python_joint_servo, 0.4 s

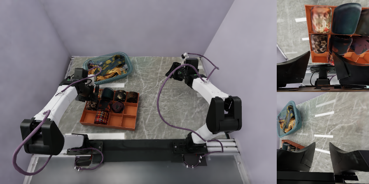R joints 3 92 61 -7 -17 20, 431 -219 156, 75 33 -58, 7 -90 -43, 46. L joints -5 76 58 -51 -1 1, 259 290 122, 33 -2 -94, -8 -100 -1, 73. Camera -119 10 858, 51 -2 -86, -1 -100 2
right.servo_j([0.055, 1.597, 1.069, -0.114, -0.290, 0.341])
right.gripper.move(0.046)
left.servo_j([-0.083, 1.332, 1.007, -0.892, -0.015, 0.011])
left.gripper.move(0.073)

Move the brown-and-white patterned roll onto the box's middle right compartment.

left.servo_j([-0.031, 1.297, 0.958, -0.853, 0.026, 0.083])
